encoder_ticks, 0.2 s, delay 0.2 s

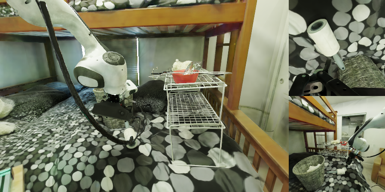R joints 12 5 -2 -141 62 151 -89, 507 137 187, 20 46 -86, -72 67 20, 88. Camera 216 -484 513, 57 77 -30, 80 -60 -2
2187,2108,2023,446,2755,3763,1035,88

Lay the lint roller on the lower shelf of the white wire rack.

2088,2285,2022,568,3014,3645,517,88
